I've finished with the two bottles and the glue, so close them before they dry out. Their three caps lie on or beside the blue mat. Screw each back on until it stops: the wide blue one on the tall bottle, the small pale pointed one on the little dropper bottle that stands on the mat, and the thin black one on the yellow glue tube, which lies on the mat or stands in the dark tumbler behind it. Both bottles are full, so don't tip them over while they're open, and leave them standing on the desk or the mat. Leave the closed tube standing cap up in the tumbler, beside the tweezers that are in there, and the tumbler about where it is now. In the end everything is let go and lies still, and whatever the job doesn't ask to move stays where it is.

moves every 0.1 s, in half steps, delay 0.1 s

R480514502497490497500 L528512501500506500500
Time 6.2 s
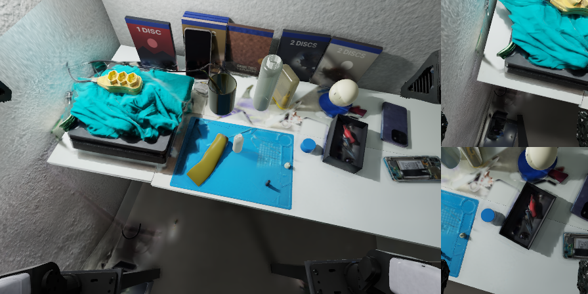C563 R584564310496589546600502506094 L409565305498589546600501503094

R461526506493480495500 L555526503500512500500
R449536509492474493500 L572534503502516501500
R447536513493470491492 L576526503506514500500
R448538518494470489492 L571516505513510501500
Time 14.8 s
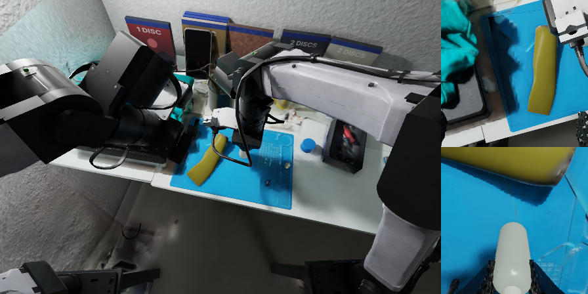C563 R521626315503600496524503597025 L477597308522588542589500454094

R534472496507496505500
R526476500507496505500
R521478502507496505500
R518480503507496505500
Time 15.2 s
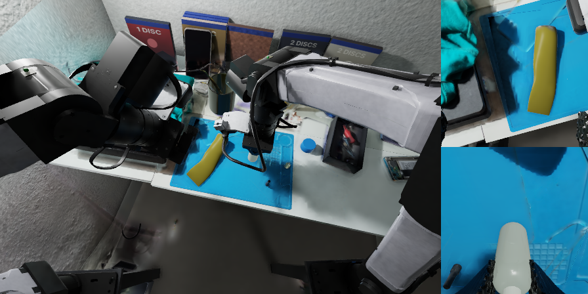C563 R524626314503600497524503597025 L477597308522588542589500454094

R516484502505496504500
R516488502503496503500
R514492502
R516496502
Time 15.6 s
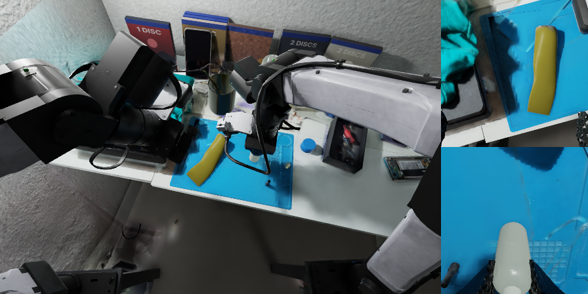C563 R525626314501600499523501597025 L477597308522588542589500454094

R514496502
R514496502
R514496502
R514496502
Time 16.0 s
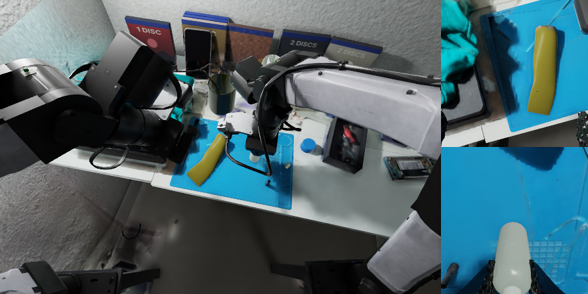C563 R526626314501600499523501597025 L477597308522588542589500454094

R514496502
R514496502
R514496502
R514496502
R506496500
R500496500
hold
R500496500
R502496501500498500521
R502496501500498500521
R503496503500498500513
R503494503
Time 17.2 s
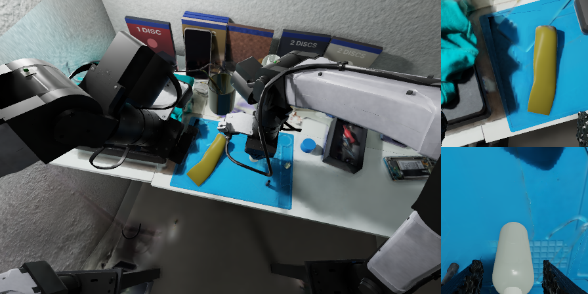C563 R526626313501600499523501597045 L477597308522588542589500454094

R501494503
R499494502
R499470502
R499446502
R500422500
R504410495
R514422476497482497500
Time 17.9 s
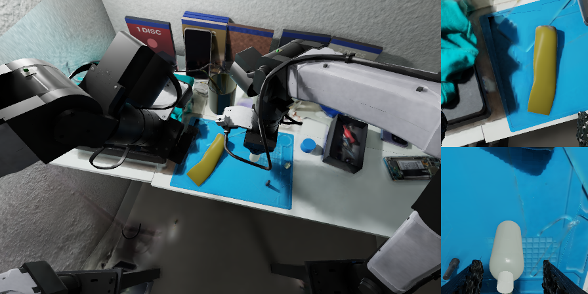C563 R524620315500600501523499597045 L477597308522588542589500454094

R525434460497466497500
R531446450497454497495
R532452448498448499495
R534468443497444497495
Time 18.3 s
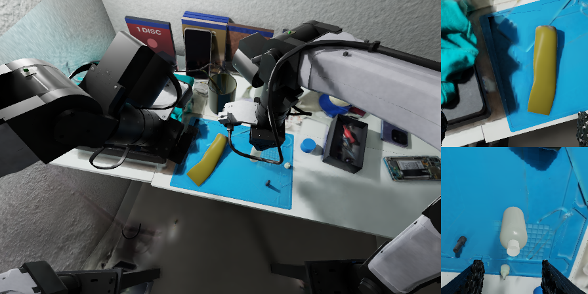C563 R526613313500600501509499600042 L477597308522588542589500454094

R534480443497442497500
R530490447497444497500 L527498513
R524492451499446497500 L553494528503502499500
R518494460500454500500 L568492539
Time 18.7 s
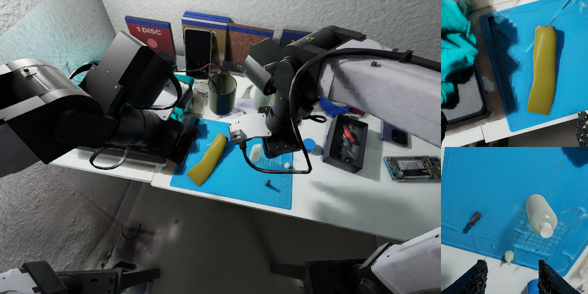C563 R530612306501600499484501599039 L478597308523588542588500453094

R517500464500456500495 L572516546505500498500
R515504467502456501495 L567540549507496499500
R512504475505458504500 L561548546507496499500
R510508476507458505500 L558560549510496497500
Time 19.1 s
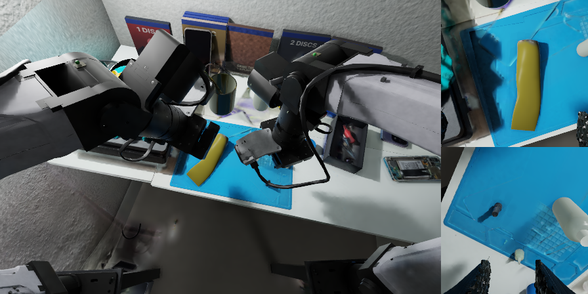C563 R534615300503600496461505592034 L489601312524588541587499450094

R508510480507458505500 L551564549510494496500
R506514479507460505500 L545566544510494496500
R501506487507470505500 L531556534507494499500
R502506490507474505495 L527554530507496499500
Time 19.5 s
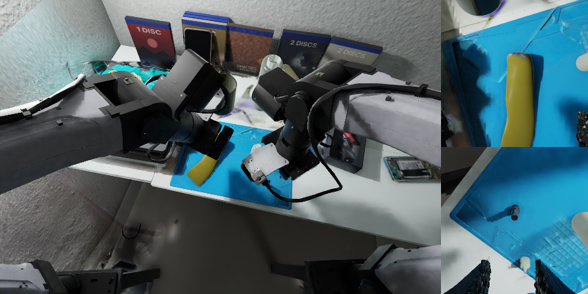C563 R536618296503600496446505584034 L494610315525587542587499450094

R500504494507476505495 L523548529507496499500
R502506490507478505500 L520550525506496500500
R502504490507480505500 L517552522506496502500
R499500491507484505500 L516548519506496502500
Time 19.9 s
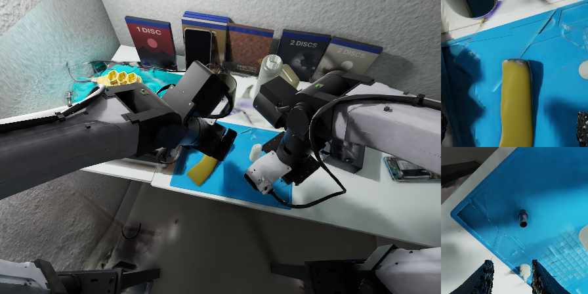C563 R537621294503600497438504579030 L496614317526586543587499450094

R499498493507486505500 L514542519504494502500
R498498495505488504500 L514540519504494502500
R500500494505488504500 L512540518504494502500
R500500494505488504500 L510542517504496502500
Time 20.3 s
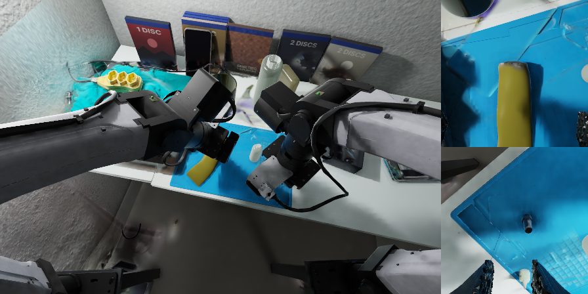C563 R537622294502600498434503575030 L498617318527586544587499450094

R500498494505490504500 L508540516
R500492496505492504500 L507534516
R497490497505494504500 L505528513
R499490497503496503500 L504526512503496503500
